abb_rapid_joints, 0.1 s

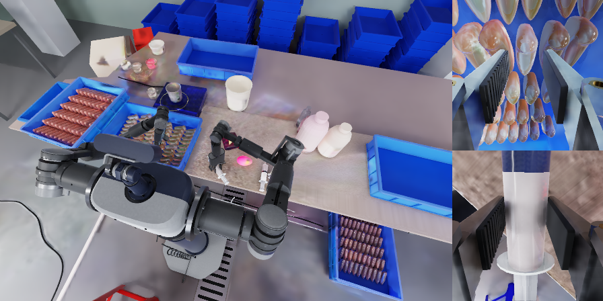R joints -25 82 15 -94 65 102 31, 353 -110 50, 0 0 -100, 74 -67 0, 32. L joints -126 -89 148 -108 -35 143 15, 395 287 95, -8 33 -94, -100 -5 7, 29. Camera -135 -289 1122, 50 13 -85, 26 -96 1
T_ROB_R: MoveAbsJ [-25.2,81.9,15.5,-93.8,65.1,102.1,31.4], vmax, fine, tool0;
T_ROB_R: g_MoveTo 31.9;
T_ROB_L: MoveAbsJ [-125.9,-89.0,147.5,-107.8,-35.3,142.7,15.1], vmax, fine, tool0;
T_ROB_L: g_MoveTo 29.4;

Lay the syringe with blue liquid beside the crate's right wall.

T_ROB_R: MoveAbsJ [-26.3,85.7,20.3,-84.2,61.2,100.7,41.4], vmax, fine, tool0;
T_ROB_R: g_MoveTo 26.1;
T_ROB_L: g_MoveTo 29.0;
